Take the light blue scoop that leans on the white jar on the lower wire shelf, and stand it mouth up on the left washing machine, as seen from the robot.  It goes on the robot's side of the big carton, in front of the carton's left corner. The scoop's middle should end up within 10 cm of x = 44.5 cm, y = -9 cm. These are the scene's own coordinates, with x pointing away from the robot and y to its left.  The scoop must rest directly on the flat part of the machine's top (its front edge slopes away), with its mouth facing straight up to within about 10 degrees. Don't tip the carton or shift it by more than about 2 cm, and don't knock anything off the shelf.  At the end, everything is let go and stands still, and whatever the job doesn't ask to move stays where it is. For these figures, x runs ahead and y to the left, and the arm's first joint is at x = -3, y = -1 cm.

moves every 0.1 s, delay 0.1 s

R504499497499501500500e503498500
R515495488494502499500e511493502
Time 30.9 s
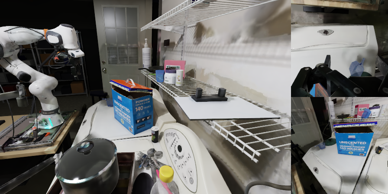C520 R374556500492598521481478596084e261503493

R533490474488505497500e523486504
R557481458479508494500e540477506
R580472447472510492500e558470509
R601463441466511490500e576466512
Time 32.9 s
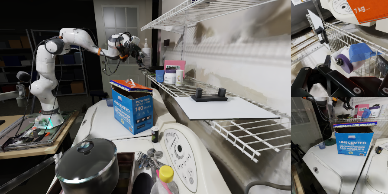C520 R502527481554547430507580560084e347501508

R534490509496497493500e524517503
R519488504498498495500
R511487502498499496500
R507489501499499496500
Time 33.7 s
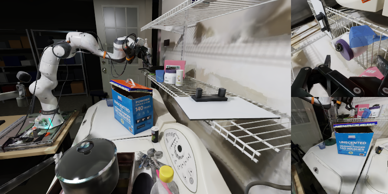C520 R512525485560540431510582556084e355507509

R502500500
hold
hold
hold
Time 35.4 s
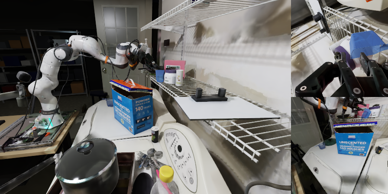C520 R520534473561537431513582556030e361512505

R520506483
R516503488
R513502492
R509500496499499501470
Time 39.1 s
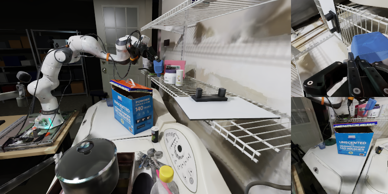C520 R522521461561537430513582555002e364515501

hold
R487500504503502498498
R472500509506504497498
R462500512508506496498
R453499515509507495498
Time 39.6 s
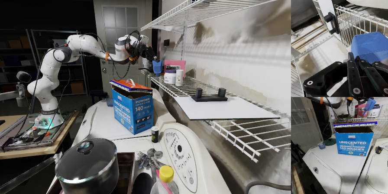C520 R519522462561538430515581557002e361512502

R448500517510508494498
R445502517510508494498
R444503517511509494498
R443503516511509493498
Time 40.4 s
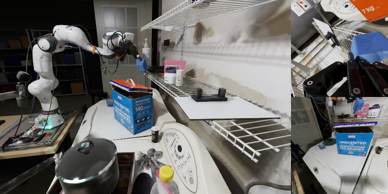C520 R492521471555546430530568567002e337496504

R446504515513509493498
R447504515513509493498
R448504514513509493498
R448504514513509493498
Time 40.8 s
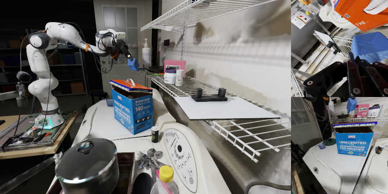C520 R477521476552550431538559571002e324492505

R448504514513509493498
R449505515513509493498
R450506515513509493498
R450508515513510492498
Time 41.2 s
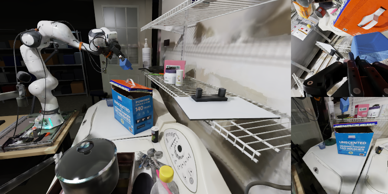C520 R463522480550555433545550574002e312490504

R451508514513510492498
R452511514514510492498
R453512514514510492498
R454513514514510492498
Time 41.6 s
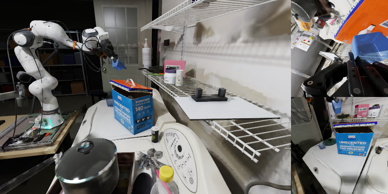C520 R448525485547560435554539575002e299489504

R455517514514510492498
R456520514515510492498
R458522514515510492498
R461525513514510492498
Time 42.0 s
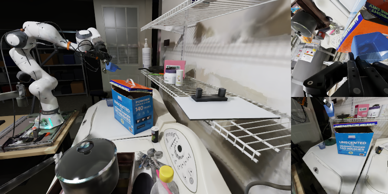C520 R435530489545564438561528574002e288491503

R464528512514510492498
R466531512514510492498
R472535511514509492498
R478538511514508492498
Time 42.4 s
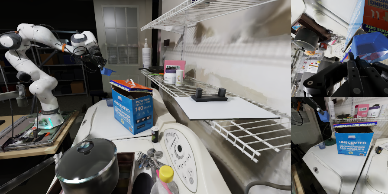C520 R423540492543569441569517570002e278494501

R483539511513507491498
R491542510513506491498
R496543509512506492498
R499544508512506492498
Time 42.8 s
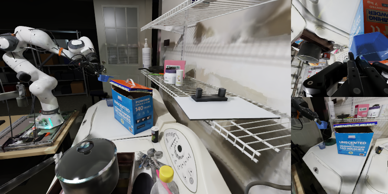C520 R416553493542572444574509567002e273496500

R504544507511505492498
R507543504511505492498
R509542502510505493498
R512542500509505493498
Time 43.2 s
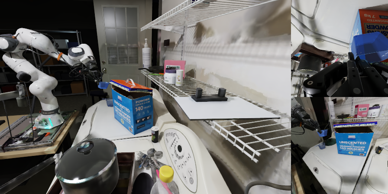C520 R413568495542575448577501564002e272496501

R514543500509505493498
R515544500509505493498
R515544500508505493498
R516545501508505493498
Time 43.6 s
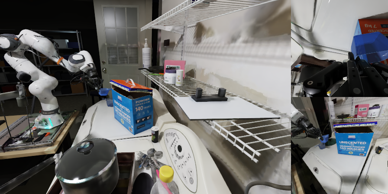C520 R413582495542576451580495560002e275495502

R516545501508505494498
R516545502508504494498
R516546503507504495498
R516546504507503495498
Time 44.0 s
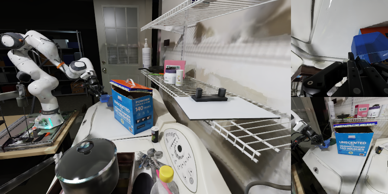C520 R413597494542577452582490557002e283492505

R516547505506503495498
R516546505506502496498
R516542506506502497498
R516536506506502497498
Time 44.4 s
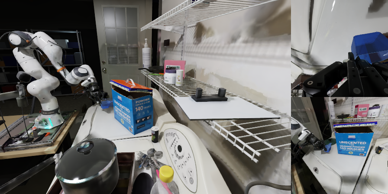C520 R412610494543577453582488556002e294490507

R517529506505502497498
R519522506505501497498
R519518506505501497498
R519514506505501497498
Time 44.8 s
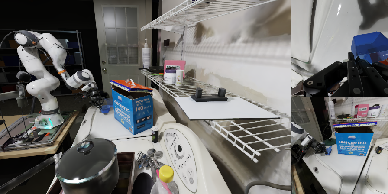C520 R412619494543577453583488555002e303489507

R519512506505501497498
R519508506505501497498
R518508506505501497498
R518508505505501497498
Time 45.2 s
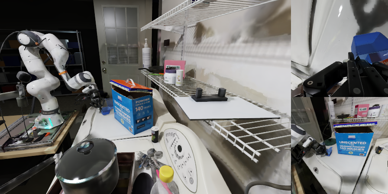C520 R412623494543577453583488555002e308489507

R517510505505501497498
R517508505505501497498
R517506505505501498498
R517503505505501498498
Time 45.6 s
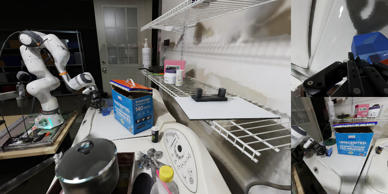C520 R412625494543577453583487555002e310489506

R516503505505501498498
R515503505505501498498
R514503505505501498498
R513502504504500498498
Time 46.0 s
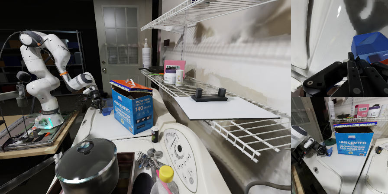C520 R414625494543578454583486554002e311490506

R509502503
R505501502
hold
hold
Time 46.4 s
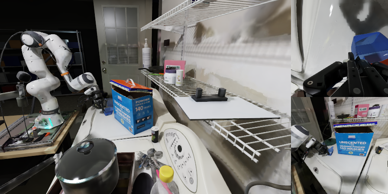C520 R417625495544578456583483554002e314490506

R498500500
R498500500
R498500500
R497500500
R497500500
R497500500
R497500499
R498500499
R498500499
R497500499500500500518
R498500499500500500518
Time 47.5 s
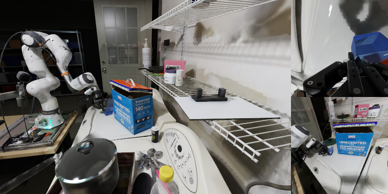C520 R417626495545578456582483554003e314490506

R498500499500501500516
R502497499500501499507
R503496499
R504496499
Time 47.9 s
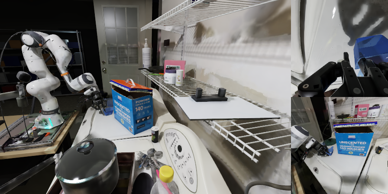C520 R415627495544579456583484554020e314490506

R504496499
R503496500
R503497500
R502498500
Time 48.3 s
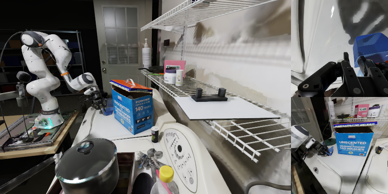C520 R416626495544578456583483553020e314490506

hold
R499491503499500500514
R497483506499500501514
R494470510499500501529
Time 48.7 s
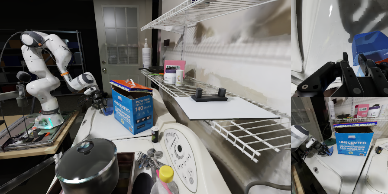C520 R417625495545578456583482553027e313490506

R490461512499499501520
R485455513498499501537
R481452512497499501531
R480459509496499502535
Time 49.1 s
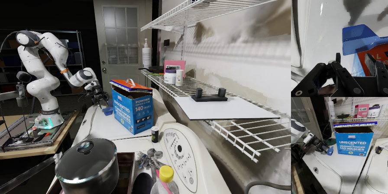C520 R417614500545579458583480552053e303489507

R480466507497499502526
R482480502497499503517
R485492498498499504509
R488500496498499504500
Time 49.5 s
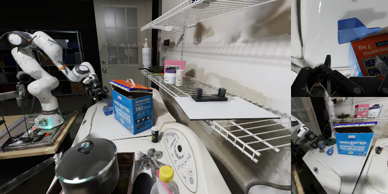C520 R415604504547577457582479553084e290491507

R490503495498500504500
R491504496498500504500
R492504497498500504500
R493503498498500503500
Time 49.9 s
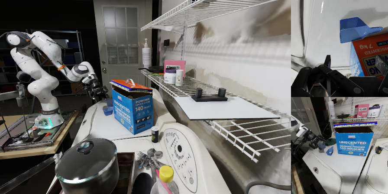C520 R414604503546578457582481553084e288491506

R496501499
R498500499
hold
hold
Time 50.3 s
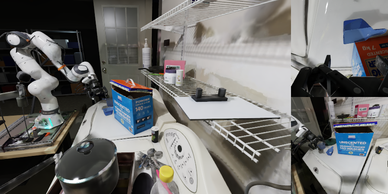C520 R412604503544578456583483554084e288491506

hold
hold
hold
hold
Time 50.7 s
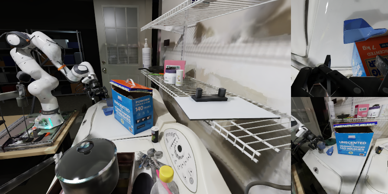C520 R412604502544578456583483554084e288491506

hold
hold
hold
hold
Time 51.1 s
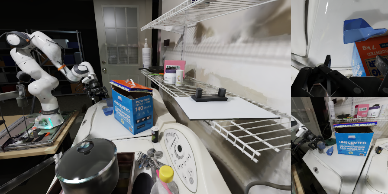C520 R412604502544578456583483554084e288491506

hold
hold
hold
hold
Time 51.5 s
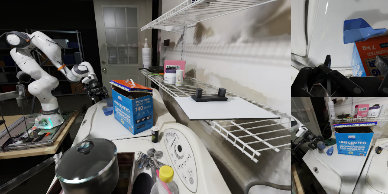C520 R412604502544578456583483554084e288491506

done
